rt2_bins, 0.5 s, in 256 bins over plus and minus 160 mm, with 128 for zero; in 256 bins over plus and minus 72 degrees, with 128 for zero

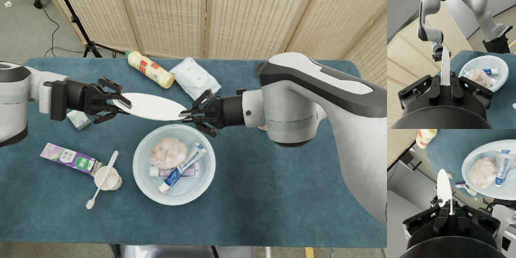R 504 38 256, -5 93 -36, -78 -26 -57, 5. L 509 200 266, -5 -98 -20, -74 17 -65, 8. Camera 234 -8 851, 37 4 -93, 11 -99 0

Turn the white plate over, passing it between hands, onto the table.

0 128 127 129 128 129 128 254 129 130 129 128 128 128 74
